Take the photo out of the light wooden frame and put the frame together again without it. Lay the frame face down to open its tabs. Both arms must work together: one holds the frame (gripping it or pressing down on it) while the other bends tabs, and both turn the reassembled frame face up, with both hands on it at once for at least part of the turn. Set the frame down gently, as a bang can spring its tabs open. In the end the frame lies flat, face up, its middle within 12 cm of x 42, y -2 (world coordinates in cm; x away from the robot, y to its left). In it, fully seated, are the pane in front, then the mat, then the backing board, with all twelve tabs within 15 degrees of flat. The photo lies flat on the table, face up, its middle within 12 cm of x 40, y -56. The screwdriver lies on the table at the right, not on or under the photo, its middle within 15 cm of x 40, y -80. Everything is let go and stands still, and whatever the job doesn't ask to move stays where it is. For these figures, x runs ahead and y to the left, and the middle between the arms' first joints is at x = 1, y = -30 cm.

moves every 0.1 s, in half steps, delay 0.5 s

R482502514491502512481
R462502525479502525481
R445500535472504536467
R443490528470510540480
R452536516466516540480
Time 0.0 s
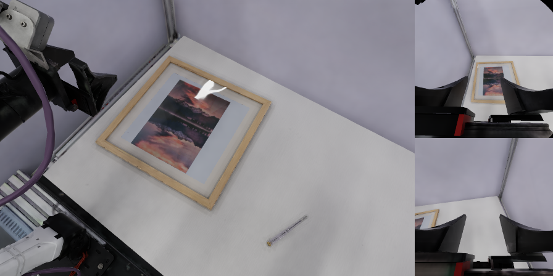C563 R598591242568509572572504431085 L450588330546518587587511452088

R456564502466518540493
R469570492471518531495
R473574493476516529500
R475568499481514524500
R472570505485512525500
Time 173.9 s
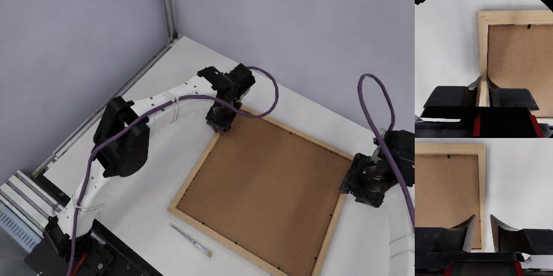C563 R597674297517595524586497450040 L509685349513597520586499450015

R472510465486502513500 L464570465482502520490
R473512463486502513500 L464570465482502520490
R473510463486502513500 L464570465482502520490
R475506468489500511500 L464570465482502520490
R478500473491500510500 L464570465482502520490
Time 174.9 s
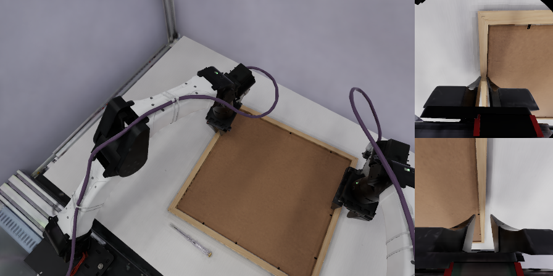C563 R593680290511599513587497450040 L509685349513597520586499450015

R489490489496502505500 L464570465482502520490
R493488494 L464570465482502520490
R498484499 L464570465482502520490
R501486504 L464570465482502520490
R504486507 L464570465482502520490
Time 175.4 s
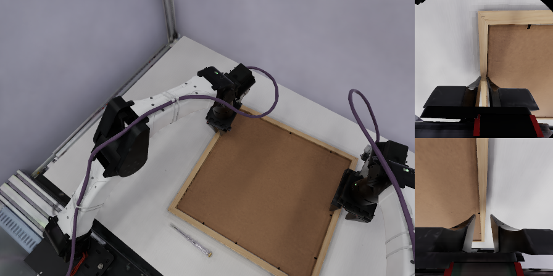C563 R591681287508599510587498450040 L509685349513597520586499450015

R504486507 L464570465482502520490
R504486507 L464570465482502520490
R504486507 L464570465482502520490
R504488507 L464570465482502520490
R505492505 L464570465482502520490
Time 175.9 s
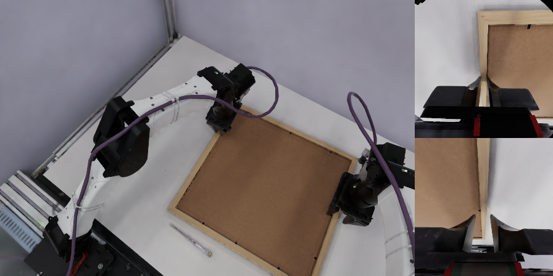C563 R590681286506600508586499449040 L509685349513597520586499450015

R503496505 L464570465482502520490
L464570465482502520490
L464570465482502520490
L464568465482502520490
L464570465482502520490
L464568465482502520490
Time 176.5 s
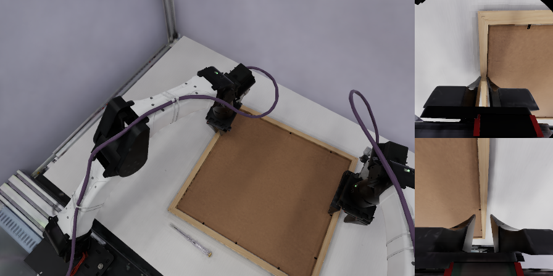C563 R590680287507599509586499449040 L509685349513597520586499450015

L464570465482502520490
R501508502 L464568465482502520490
R501516504 L464570465482502520490
R501524504 L464570465482502520490
R501530504498498501500 L464570465482502520490
R501530504 L464570465482502520490
R502536501 L464570465482502520490
R502540501 L464570465482502520490
R501544502493498502500 L464570465482502520490
R500548500493498502500 L464570465482502520490
R501550498493498504500 L464570465482502520490
R499556496491498504500 L464570465482502520490
R499556496491498504500 L464570465482502520490
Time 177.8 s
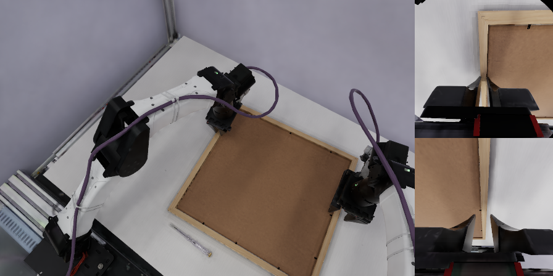C563 R590680288507599511586499449040 L509685349513597520586499450015

R499556496491498504500 L464570465482502520490
R499554496491498504500 L464570465482502520490
R499554496491498504500 L464570465482502520490
R498550493491498504500 L464570465482502520490
R497532495493498502500 L464568465482502520490
R499512496 L464570465482502520490
R499508498 L464570465482502520490
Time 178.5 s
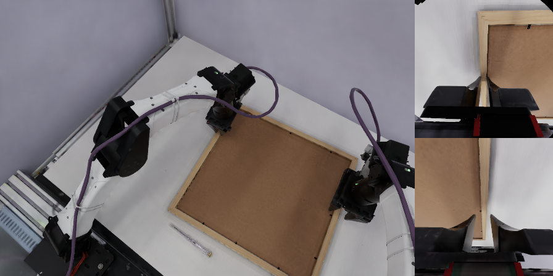C563 R591680288507599511586499449040 L509685349513597520586499450015

R499508496 L464570465482502520490
R499508496498500501480 L464570465482502520490
R499508496498500501480 L464570465482502520490
R499508496498500499485 L464568465482502520490
R499508496 L464570465482502520490
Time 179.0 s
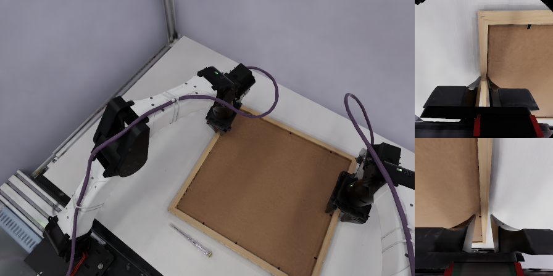C563 R591685288506599508586499450040 L509685349513597520586499450015

R499508496 L464570465482502520490
R499508498 L464570465482502520490
R499508498498500501478 L464570465482502520490
R499508498498500501478 L464570465482502520490
R497508497498500501479 L464570465482502520490
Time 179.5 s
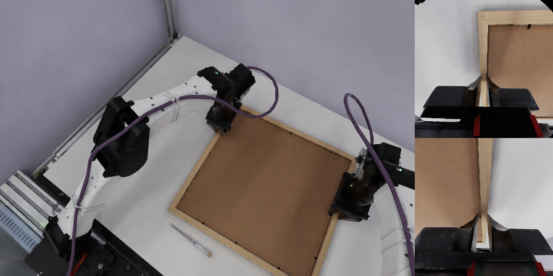C563 R591685288506599508587499450022 L509685349513597520586499450015

R499508498 L464570465482502520490
R499508498 L464570465482502520490
R499506498 L464568465482502520490
R499506496 L464568465482502520490
R499506496506500514490 L464570465482502520490
R499506496515500527490 L464570465482502520490
R497502497524500542490 L464568465482502520490
R494500498529498552490 L464570465482502520490
R494496498529498554490 L464570465482502520490
R494494498529498552490 L464570465482502520490
R492494498527498547490 L464570465482502520490
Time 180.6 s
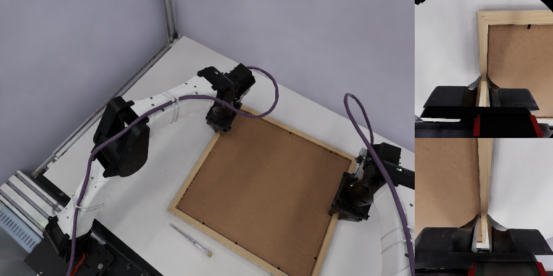C563 R591685288502599511587503450021 L509685349513597520586499450015

R492494498524498542490 L464570465482502520490
R492494500517496529490 L464568465482502520490
R490496499511496520490 L464570465482502520490
R489496501504496507512 L464570465482502520490
R492496500499498498514 L464570465482502520490
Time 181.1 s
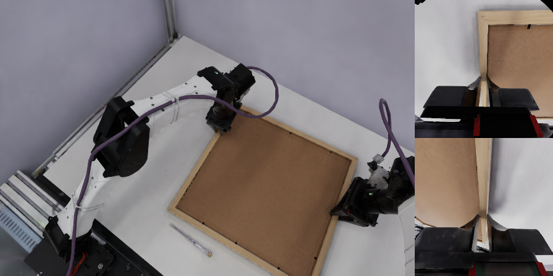C563 R591686288478594525581532451020 L509685349513597520586499450015

R492498500490498483516 L464568465482502520490
R492498500483498471500 L464568465482502520490
R494498498476500458500 L464570465482502520490
R499494498473502453500 L464570465482502520490
R503496497474504451500 L464570465482502520490
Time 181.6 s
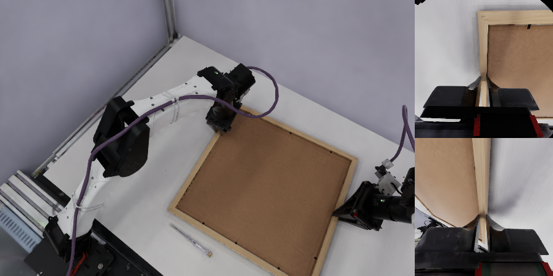C563 R591686288469590530577543453028 L509685349513597520586499450015

R503498497472504451500 L464570465482502520490
R503500497480506461478 L464570465482502520490
R503502497485506473478 L464570465482502520490
R504504495491508487474 L464570465482502520490
R494506498497506497485 L464568465482502520490
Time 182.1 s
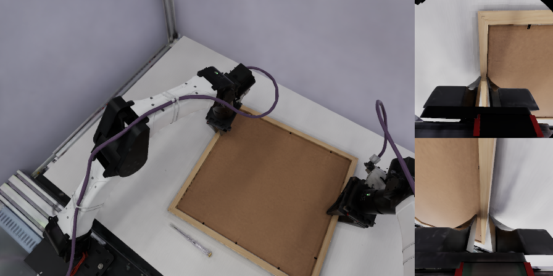C563 R590687288487597519585521453031 L509685349513597520586499450015

R494504500504504509485 L464570465482502520490
R494502500509504521485 L464570465482502520490
R496500499516504531490 L464570465482502520490
R492498500521502543490 L464570465482500520490
R489498501523502544490 L464570465482502520490
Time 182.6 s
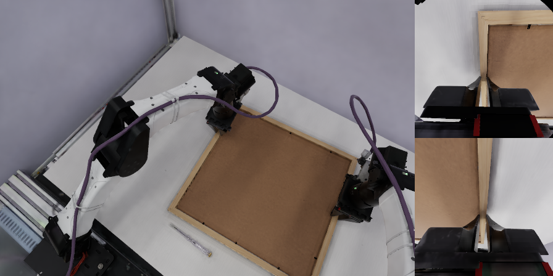C563 R591685288502599511587504452016 L509685349513597520586499450015

R489496501520502539490 L464570465482502520490
R489494501514502525514 L464570465482502520490
R491492502507502512500 L464570465482502520490
R489492501503502505511 L464570465482502520490
R493486502499502498500 L464570465482502520490
R496478501494502486510 L464570465482502520490
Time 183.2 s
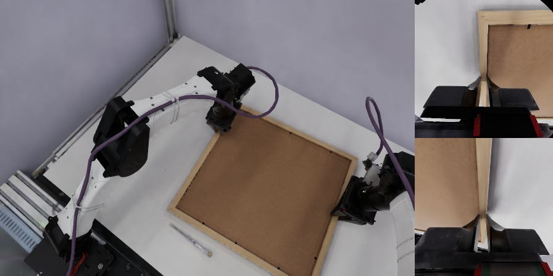C563 R591686288488597519585520452017 L509685349513597520586499450015

R496472501486502475511 L464570465482500520490
R495464496481502464509 L464568465482502520490
R491456494476502458500 L464570465482502520490
R494444486482506468500 L464570465482502520490
R499430481489510478500 L464570465482502520490
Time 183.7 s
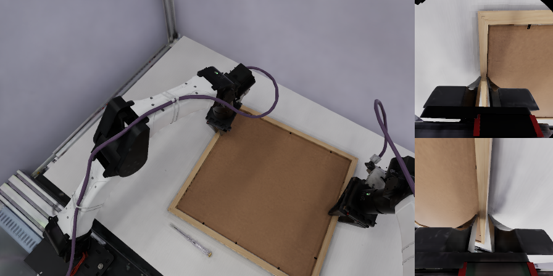C563 R591687287487597519585521452035 L509685349513597520586499450015

R503436482495510488500 L464570465482502520490
R504442486500510494500 L464570465482502520490
R504444493504508495500 L464568465482502520490
R505446497506506493500 L464568465482502520490
R504446499506506493500 L464570465482502520490
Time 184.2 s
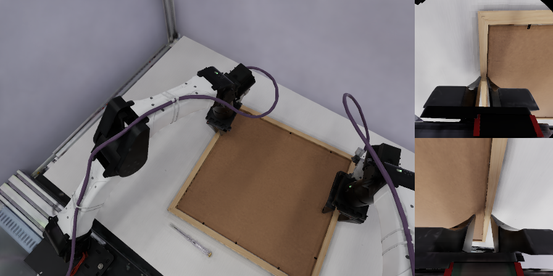C563 R588684288502600509589502454040 L509685349513597520586499450015

R506446500506506493500 L464568465482500520490
R504446501506504493500 L464570465482502520490
R505450505508502494500 L464568465482502520490
R503466505507502496500 L464570465482502520490
R501488502 L464570465482502520490
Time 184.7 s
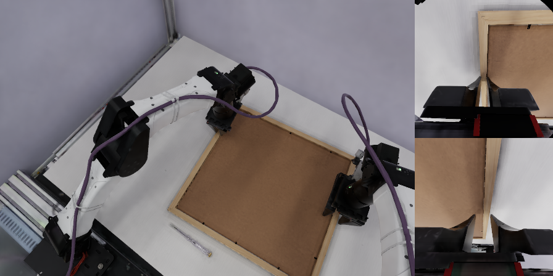C563 R588683286503600505587500451040 L509685349513597520586499450015

R499508498 L464570465482502520490
R499518498 L464570465482502520490
R499518498 L464570465482502520490
R499518498 L464570465482502520490
R499518498 L464568465482502520490
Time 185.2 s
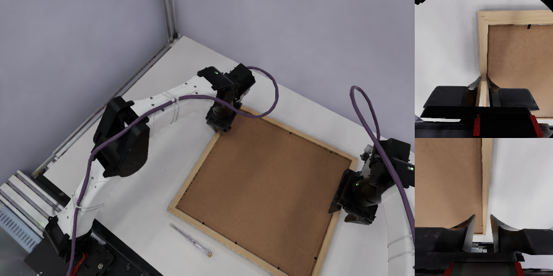C563 R589674286507599510586499450040 L509685349513597520586499450015

R499518498 L464568465482502520490
R499516498 L464568465482502520490
R499516498 L464570465482502520490
R498514499 L464568465482502520490
R500514500 L464568465482502520490
R499510502 L464570465482502520490
R499510502 L464570465482502520490
R499506502 L464570465482502520490
L464570465482502520490
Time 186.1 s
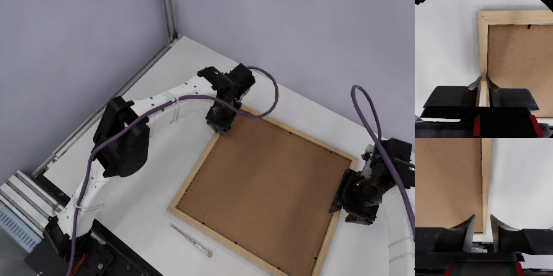C563 R588675286506599509586499450040 L509685349513597520586499450015

L464570465482502520490
L464568465482502520490
L464568465482502520490
R486492475 L464568465482502520490
R473484449499500502500 L464570465482502520490
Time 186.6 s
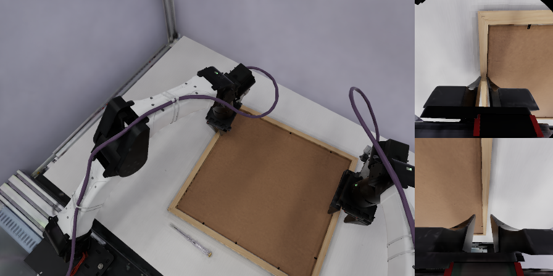C563 R588677286506599508586499450040 L509685349513597520586499450015

R466474437 L464570465482502520490
R466452441509500498500 L464570465482502520490
R470446457518500495500 L464570465482502520490
R470460457518500495500 L464570465482502520490
R478470473516502496500 L464570465482502520490
R484480481513502497500 L464570465480502519490
R489484489513502497500 L464568465482502520490
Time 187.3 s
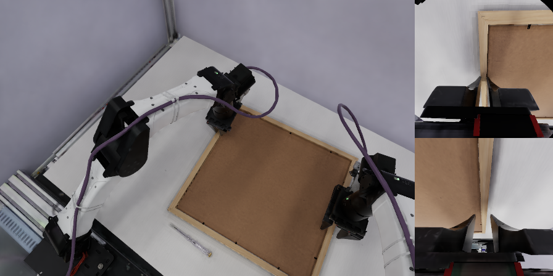C563 R582681274503600500587498451040 L509685349513597520586499450015

R486486484513502497500 L464570465482502520490
R488480484513502497500 L464568465482502520490
R489476493513502497500 L464570465482502520490
R492474498513502497500 L464570465482502520490
R492476498511502497500 L464570465482502520490
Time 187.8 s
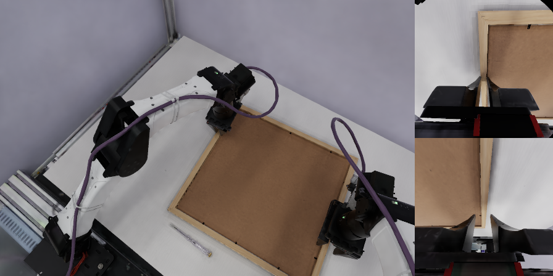C563 R578681266504600502587498451040 L509685349513597520586499450015

R491478494511502499500 L464568465482502520490
R492478492511502499500 L464568465482502520490
R495476496511504499500 L464570465482502520490
R498474501511504499500 L464570465482502520490
R500472506511502499500 L464568465482502520490
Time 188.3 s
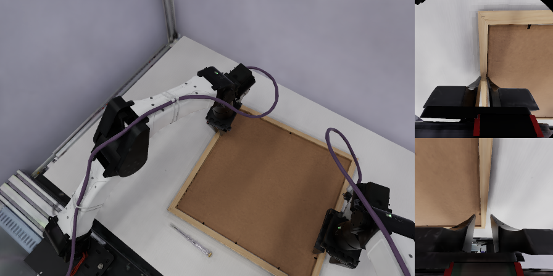C563 R576683262504600503587498451040 L509685349513597520586499450015

R500472506509502498500 L464568465482502520490
R499472504509502498500 L464570465480502519490
R499472504509502498500 L464570465482502520490
R499474504509502498500 L464568465482502520490
R499484502 L464568465482502520490
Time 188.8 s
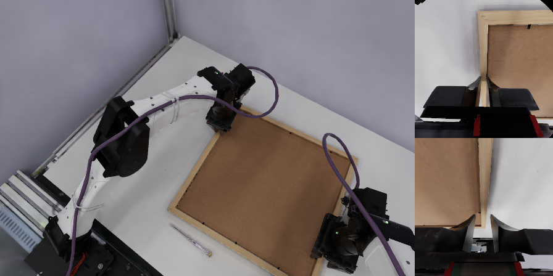C563 R575683260504600504587498451040 L509685349513597520586499450015

L464570465482502520490
R497506497 L464568465482502520490
R498506499 L464570465482502520490
R499506502 L464570465482502520490
R499504502 L464570465482502520490
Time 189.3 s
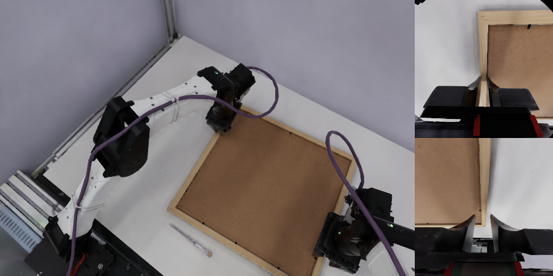C563 R575679261506599508587499450040 L509685349513597520586499450015

R499504502 L464570465482502520490
R500504500 L464570465482502520490
R500504500 L464570465480502519490
R500504500 L464568465482502520490
L464568465482502520490
R500504500 L464568465482502520490
L464570465482502520490
L464570465482502520490
L464570465482502520490
L464570465482502520490
L464570465482502520490
L464570465480502519490
L464570465482502520490
L464570465482502520490
L464570465482502520490
L464568465482502520490
R501510498498500501500 L464570465482502520490
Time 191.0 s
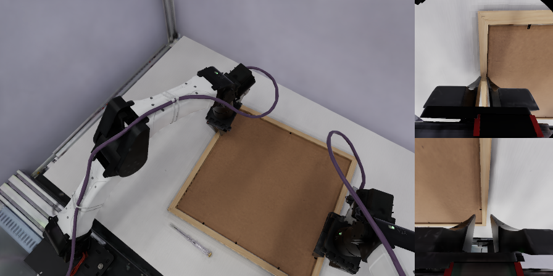C563 R575679261505600508587500450040 L509685349513597520586499450015

R501518496493500502500 L464570465482502520490
R501526496493500502500 L464568465482502520490
R501526498493500502500 L464570465482502520490
R502514501 L464570465480502519490
R502510501 L464570465482502520490
R502510501498500499500 L464568465482502520490
R502512501 L464568465482502520490
R501516498496500501500 L464570465482502520490
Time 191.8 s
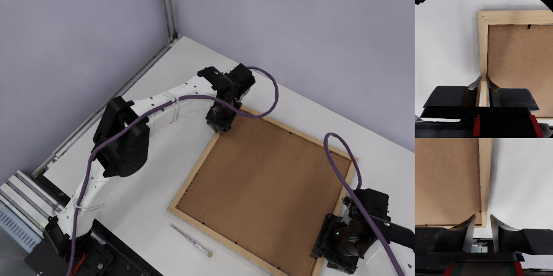C563 R574684260504600504587499450040 L509685349513597520586499450015

R501514498 L464570465482502520490
R502512499 L464568465482502520490
R502512499 L464570465482502520490
R502512499 L464570465482502520490
R501512498 L464570465482502520490
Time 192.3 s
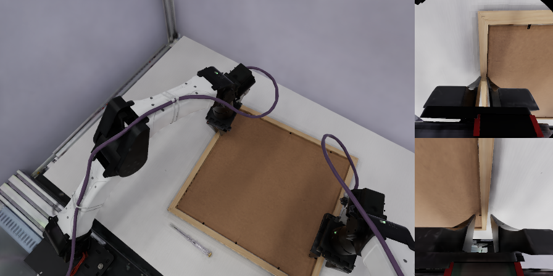C563 R575685260503600503587499450040 L509685349513597520586499450015

R502512499 L464568465482502520490
R502512499 L464570465482502520490
R502512499 L464570465482502520490
R502512499 L464570465482502520490
R502512499 L464570465482502520490
R502512499498500501480 L464568465482502520490
R502512499498500501480 L464570465482502520490
R503510497496500499485 L464570465482502520490
R502510499 L464570465482502520490
R501510498 L464570465482502520490
R501510498 L464570465482502520490
R501510498 L464570465482502520490
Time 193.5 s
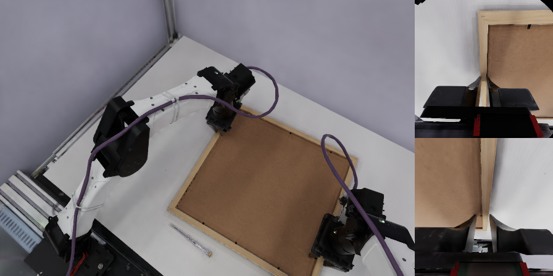C563 R574686260503600503587499450024 L509685349513597520586499450015

R501510498496500499478 L464570465482502520490
R501510498496500499478 L464570465480502519490
R501510498496500499479 L464570465480502519490
R500510500498500501479 L464568465482502520490
R500510500498500501479 L464568465482502520490
R500510500 L464570465480502519490
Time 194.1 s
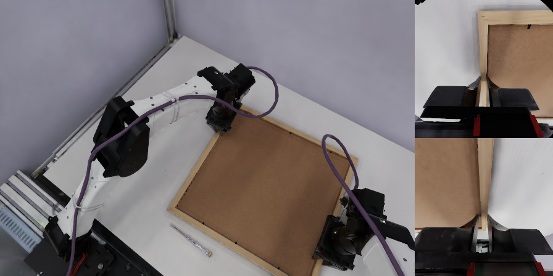C563 R575686260503600503586499450022 L509685349513597520586499450015

R501510498 L464568465482502520490
R501510498506500514490 L464570465482502520490
R501508498515500527490 L464570465480502519490
R498506499522500539490 L464568465482502520490
R498504499528500549490 L464570465482502520490
R498500499530498548490 L464570465482502520490
R496498499530498548490 L464568465482502520490
R496498501528496541490 L464568465482502520490
R496498501525496538490 L464570465482502520490
R494498500518494526490 L464568465482502520490
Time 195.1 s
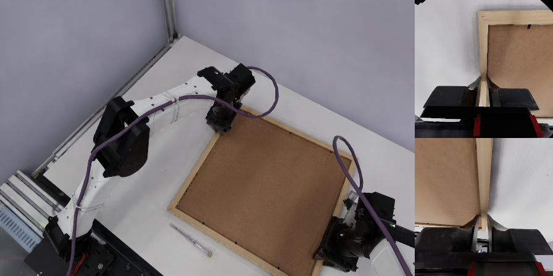C563 R575686260486598511584518449022 L509685349513597520586499450015

R493498502514494516490 L464570465480502519490
R491500502505494504514 L464568465482502520490
R493498502501496496514 L464568465482502520490
R493500502493496481514 L464570465480502519490
R494502500484496469500 L464570465480502519490
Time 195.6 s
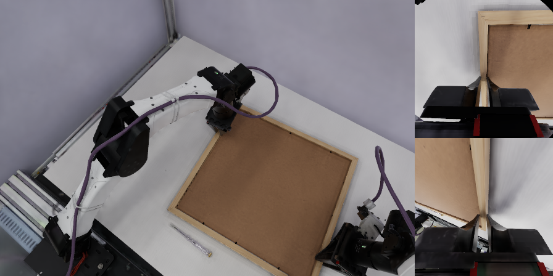C563 R575686260466591524577541451019 L509685349513597520586499450015

R497504497476498458500 L464570465482502520490
R504500495474500451500 L464568465482502520490
R505500495474502451500 L464568465480502519490
R508504494473502449500 L464570465480502519490
R508504494478502461479 L464568465482502520490
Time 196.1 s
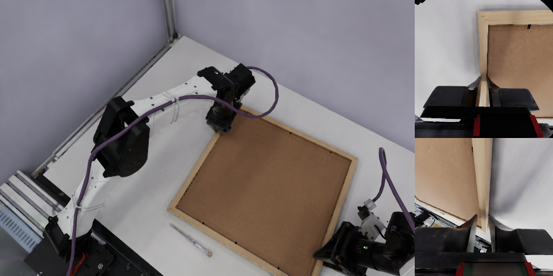C563 R574687261471594520581535452031 L509685349513597520586499450015

R508506494485504471479 L464568465482502520490
R508508494492504485472 L464570465482502520490
R498506499497502495484 L464570465480502519490
R498504499503502505485 L464570465480502519490
R496502499510502517485 L464570463480502519490
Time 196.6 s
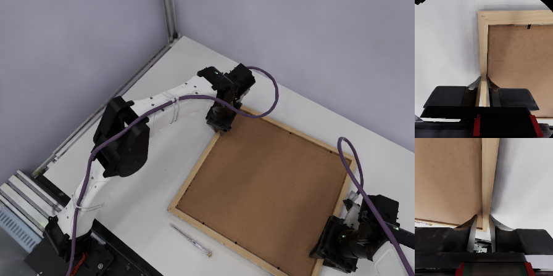C563 R574686261494600508587509451029 L509685349513597520586499450015

R498500499515502529485 L464568465482502520490
R494498500522502539490 L464570465480502519490
R494498500524502540490 L464568465480502519490
R494496500522502535490 L464568463480502519490
R494496500513500520514 L464568465480502519490
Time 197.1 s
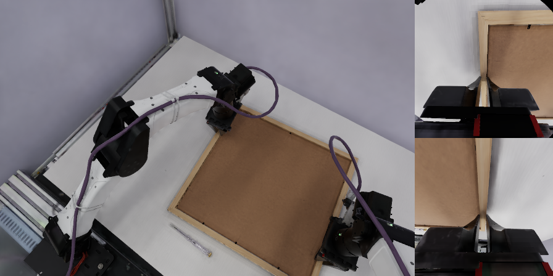C563 R575686260498600506587504451016 L509685349513597520586499450015

R494494500506500510500 L464570465480502519490
R494492500501500502511 L464570465482502520490
R496490499499500498500 L464570463480502519490
R496484499492500485510 L464570465480502519490
R499476498485500473511 L464570465480502519490
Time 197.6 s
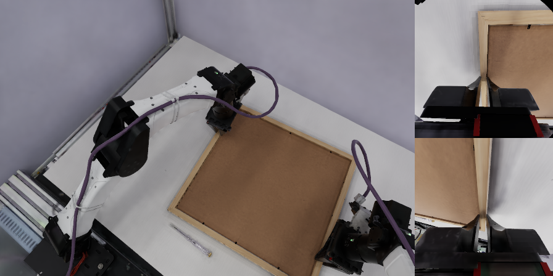C563 R575686260481597515584524451023 L509685349513597520586499450015

R497468495480500461509 L464568463480502519490
R503458490477502456500 L464568465480502519490
R506442487483504464500 L464568463482502520490
R507430483490506475500 L464570465482502520490
R508434486496506484500 L464568465480502519490
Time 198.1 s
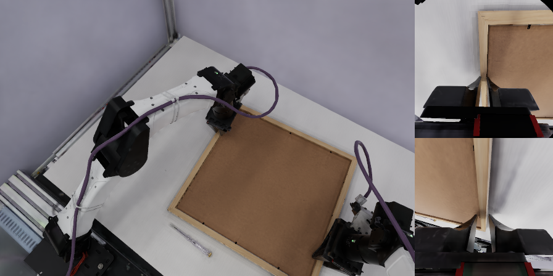C563 R574686260486598511585518451039 L509685349513597520586499450015

R509440490501506490500 L464570465480500519490
R509448496503504490500 L464570465480502519490
R509456498505502491500 L464568465480502519490
R508458500505500491500 L464568465482502520490
R510458503506500491500 L464568465482502520490
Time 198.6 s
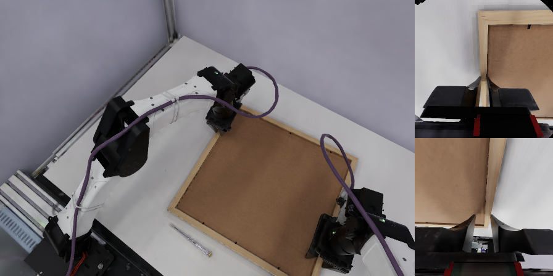C563 R572683259499600501587502451040 L509685349513597520586499450015

R508462502506500493500 L464570465480502519490
R506474502504500495500 L464570465480502519490
R502490499 L464570463480502519490
R501504498 L464568465480502519490
R499508498 L464568465480502519490
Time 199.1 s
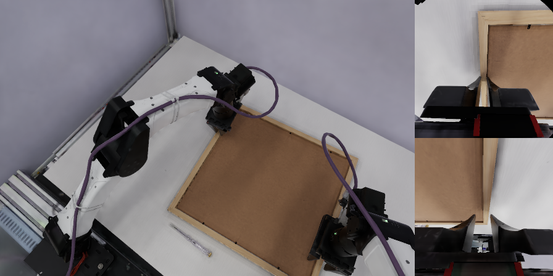C563 R572680258501600501587500450040 L509685349513597520586499450015

R500508500 L464570465482502520490
R499508502 L464568465482502520490
R500506500 L464568465480502519490
R499506502 L464570465480502519490
R499506502 L464568465482502520490
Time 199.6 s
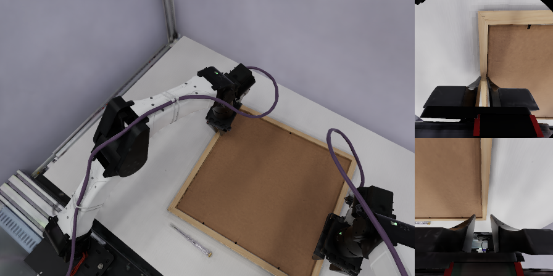C563 R573676259504600503587498450040 L509685349513597520586499450015

R500506500 L464570465480502519490
R500506500 L464568465480502519490
R500506500 L464570463480502519490
R500506500 L464570465480502519490
R499506502 L464570465480502519490
L464570465480502519490
L464568465482502520490
L464568465482502520490
L464568465480502519490
R475482510506486502500 L464570465480502519490
R450464517508470502500 L464568465480502519490
R425448523512456503500 L464570463480502519490
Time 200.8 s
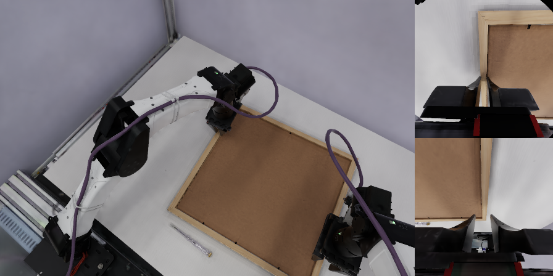C563 R573677258503600502587498450040 L509685349513597520586499450015

R416432525514448504500 L464570465480502519490
R418426519515448504500 L464570465480502519490
R421422516515448504500 L464568465480502519490
R422438512515446504500 L464568465482502520490
R421454509513446506500 L464568465482502520490
R421470509513444506500 L464570465480502519490
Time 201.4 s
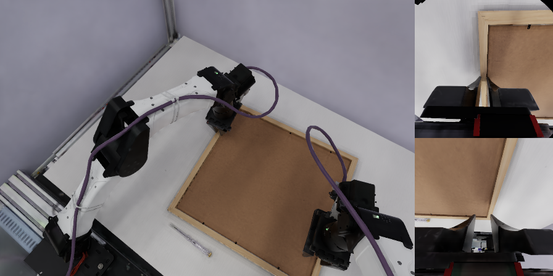C563 R564675263503600504593499464040 L509685349513597520586499450015

R422476512513444506500 L464570465480502519490
R422476518515444506500 L464568463482502520490
R421478524519444507500 L464568463480502519490
R421478530521444508500 L464570465480502519490
R421482532521444508500 L464570465480502519490
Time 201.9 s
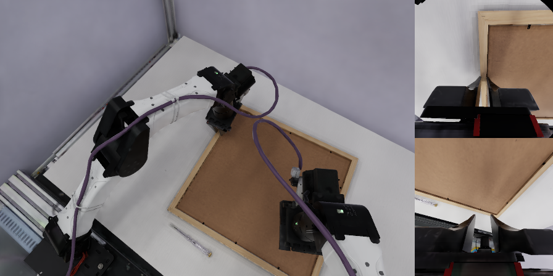C563 R548668268499599511600502495040 L509685349513597520586499450015

R420484534520444510500 L464568465480502519490
R420488536518444509500 L464568465482502520490
R418494534516444509500 L464568465482502520490
R418500534514442508500 L464570465480502519490
R417502531514442508500 L464568465480502519490
